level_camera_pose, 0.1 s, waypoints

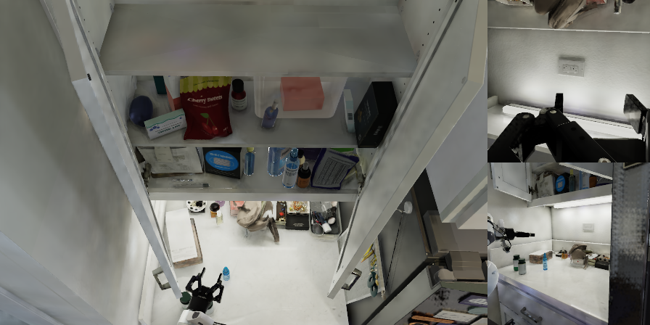R -106 1489 507, 33 8 94, -94 2 33, 64. Camera 1744, 1 83 56, 100 -1 0
R473872377533508594406502533064

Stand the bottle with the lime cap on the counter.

R480852386531512594405505531035
